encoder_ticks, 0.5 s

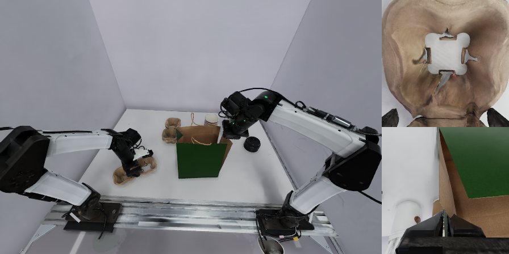R joints 48 91 94 -72 10 44, 255 -152 252, 36 16 -92, -8 99 14, 4. L joints -26 80 41 -45 3 30, 200 291 49, 7 -9 -99, -84 -55 -1, 92. Camera -177 12 696, 74 0 -67, 3 -100 3
2599,3083,3120,1232,2157,2550,4,1748,2960,2513,1539,2082,2387,92

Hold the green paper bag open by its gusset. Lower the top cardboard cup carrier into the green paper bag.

2599,3083,3120,1232,2157,2550,3,1752,2967,2504,1552,2089,2402,93
